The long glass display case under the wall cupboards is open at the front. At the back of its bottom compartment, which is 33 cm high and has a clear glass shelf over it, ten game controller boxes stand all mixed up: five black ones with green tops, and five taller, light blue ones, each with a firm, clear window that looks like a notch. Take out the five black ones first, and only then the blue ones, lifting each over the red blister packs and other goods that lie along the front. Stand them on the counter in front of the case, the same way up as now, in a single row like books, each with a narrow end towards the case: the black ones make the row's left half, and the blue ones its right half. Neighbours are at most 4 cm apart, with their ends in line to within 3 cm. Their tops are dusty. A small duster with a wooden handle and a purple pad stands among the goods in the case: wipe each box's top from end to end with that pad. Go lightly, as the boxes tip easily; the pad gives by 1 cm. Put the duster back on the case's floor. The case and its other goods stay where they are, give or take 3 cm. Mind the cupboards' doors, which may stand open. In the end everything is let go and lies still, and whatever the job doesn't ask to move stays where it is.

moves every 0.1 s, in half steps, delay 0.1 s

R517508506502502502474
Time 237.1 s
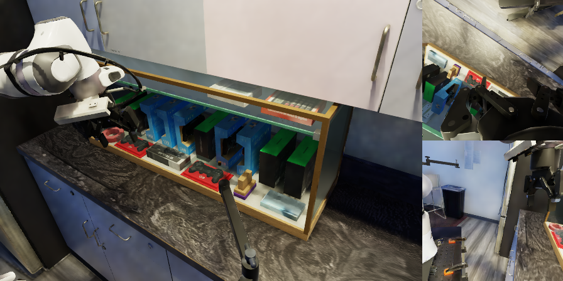C533 R429618426521598505403520510087e367538314

R532516511505504507474
R569534522510508512477
R597546534515510516487
R632560544521512517500
R653568551523516515500
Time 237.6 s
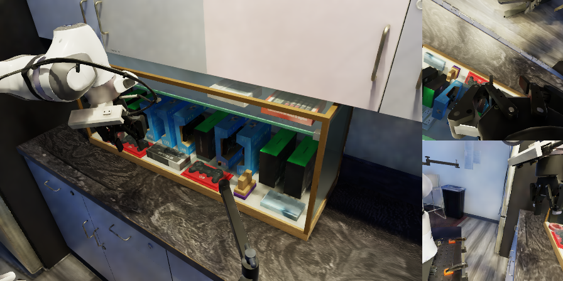C533 R437623427515599508402514516061e369538319

R665574551526520512500
R671576551527522508500
R673578549528522502500
R676578546529524498500
R679578542530526492500
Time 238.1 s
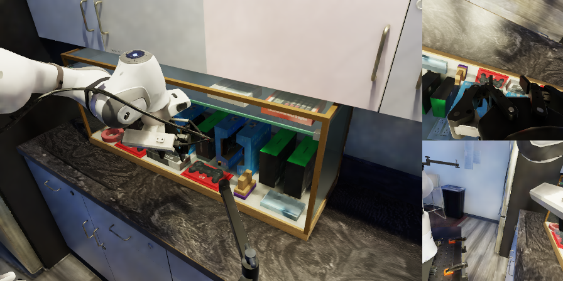C533 R465637433509597524405501531062e379540337

R680578538531528489500
R673576535528528486500
R665572533526526483500
R644562532522524482500
R629552529520520484500
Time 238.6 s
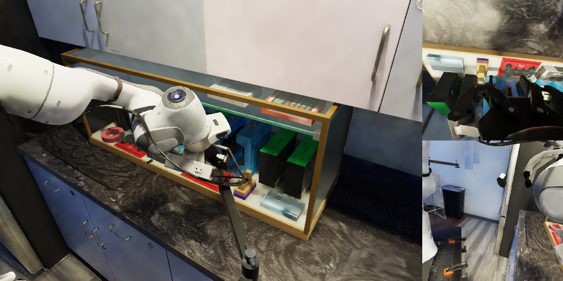C533 R494652437520590540412498548062e390548355

R605540526516516485500
R589528524513514487500
R563514520508508490500
R541502517506504491500
R526494514506502493500
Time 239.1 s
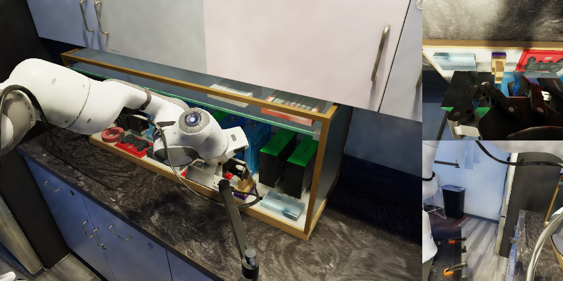C533 R509660439529585543417499556062e398556363

R518490510505500495500
R515490507503500495500
R513492505
R511496505
R507498504
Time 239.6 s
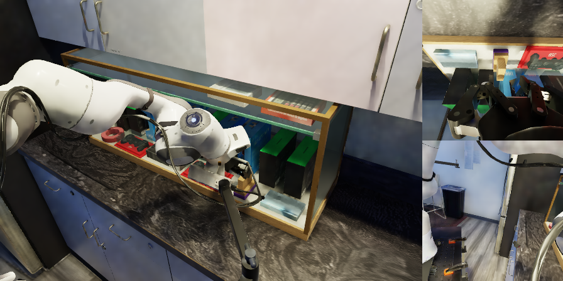C533 R511659440531584545418500557062e399557364

R504502501
hold
hold
hold
hold
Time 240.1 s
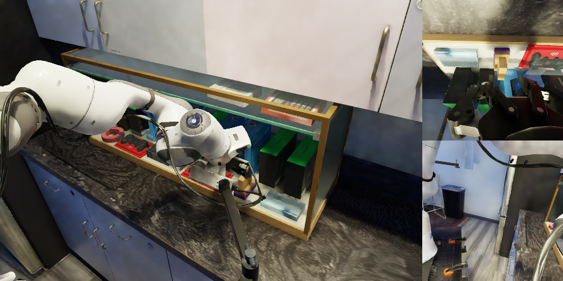C533 R511659441532584545418501557062e400558364

hold
R506516510502500498500
R513532517505500497500
R524556530507502495500
R534576538507502495500
R536574541507502495500
R536568539505500495500
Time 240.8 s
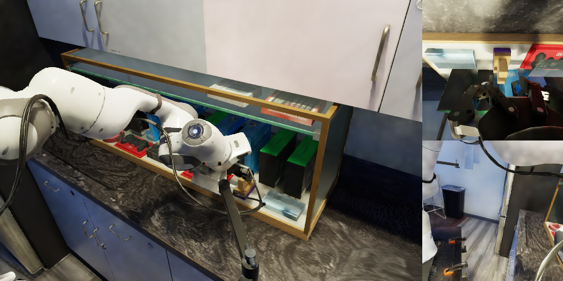C533 R513667444533581548418500557062e403562367

R531548534503500495500
R528534531
R521520525
R518512522503500497500
R511506515
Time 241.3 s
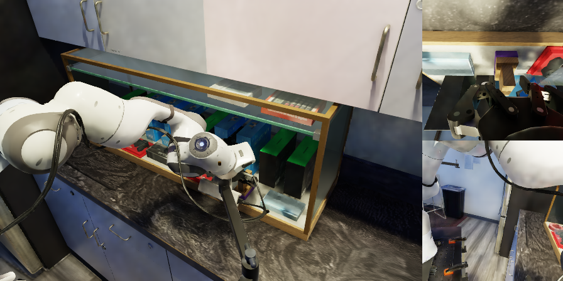C533 R517676449535580549418500558062e409570371

R508502510
R505498505
R503498503
R502496502
R501498504
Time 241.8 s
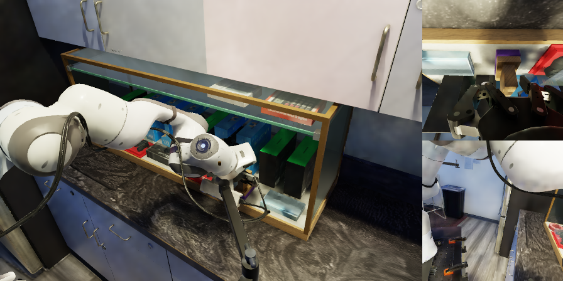C533 R519677450536579549418501558062e410571371

hold
hold
hold
hold
hold
R500500500500500500460
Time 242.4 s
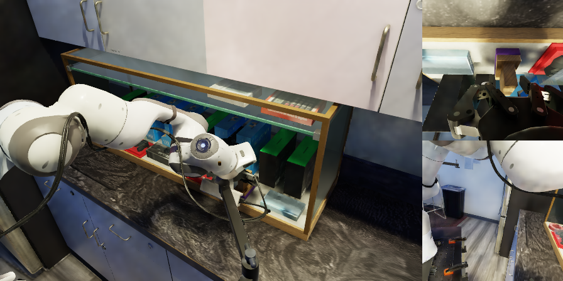C533 R519677451536579550418501558062e410572371

R500500500500500500460
R500500500500500500460
R500500500500500500460
R500500500500500500460
R500500500500500500469
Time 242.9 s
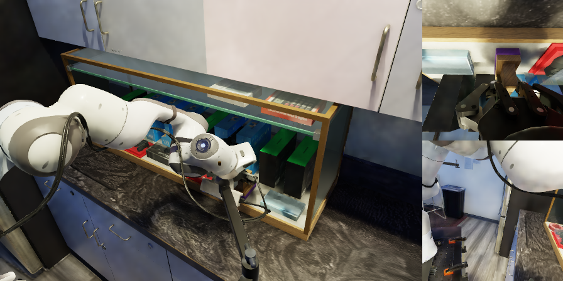C533 R519677451536579550418501558027e410572371

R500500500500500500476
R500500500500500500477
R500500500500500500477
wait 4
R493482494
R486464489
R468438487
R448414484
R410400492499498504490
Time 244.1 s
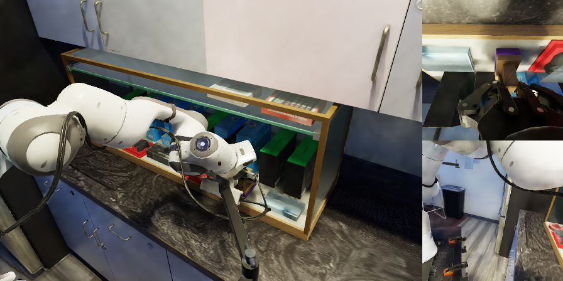C533 R519674451537578550418501558023e409570371

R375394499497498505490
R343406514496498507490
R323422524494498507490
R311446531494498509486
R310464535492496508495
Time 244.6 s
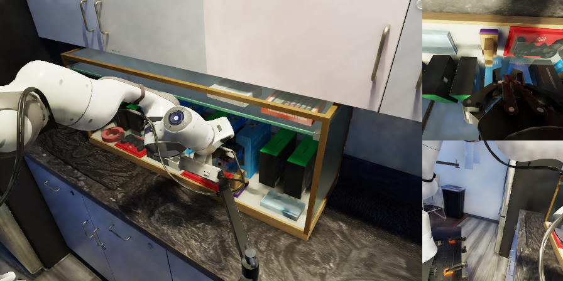C533 R500657459535578552417501555002e397558368

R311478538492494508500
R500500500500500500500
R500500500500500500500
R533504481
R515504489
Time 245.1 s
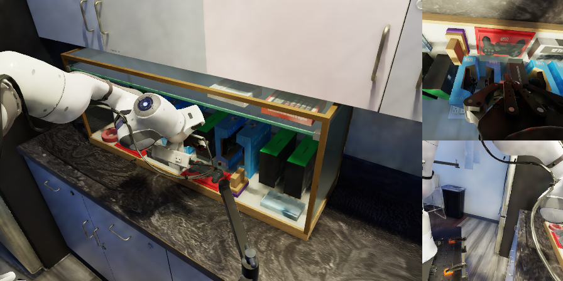C533 R483653467533578552415501553000e388553367

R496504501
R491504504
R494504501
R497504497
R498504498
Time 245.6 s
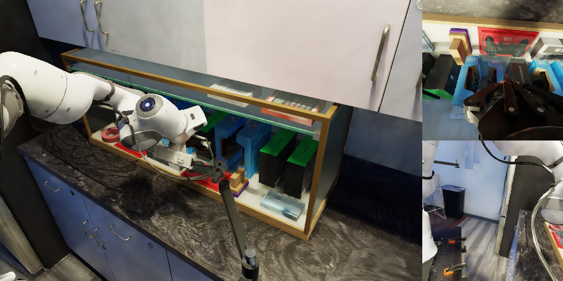C533 R484653467534578552415501553000e388554366

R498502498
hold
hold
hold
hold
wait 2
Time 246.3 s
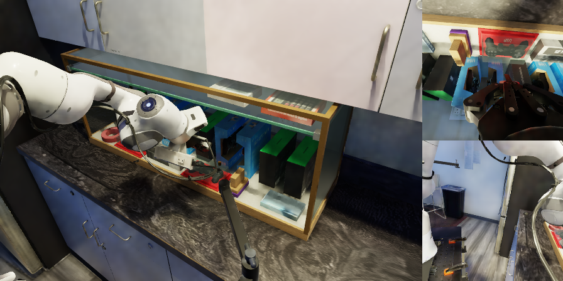C533 R484654467533579552415501552000e389554366

hold
R502498480502504500540
R505500460502506498540
R517504440502508498540
R525508426502510498540
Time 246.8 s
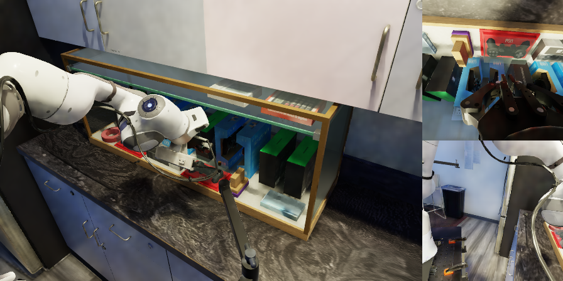C533 R485654465533579551416500554016e389554366

R556514424502506498540
R580520426500502500532
R591524432500500498523
R593528443502500498514
R580528463503500497506
